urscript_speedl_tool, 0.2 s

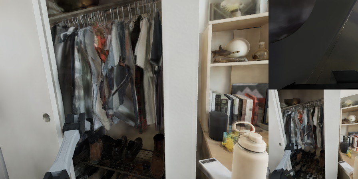R -360 606 988, -10 71 70, 84 -31 44, 15. Camera 492, -1 18 98, 100 6 0

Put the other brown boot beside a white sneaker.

speedl(in_tool([-0.003, 0.006, 0.000, -0.05, 0.01, 0.01]), a=5)
rq_move(255)
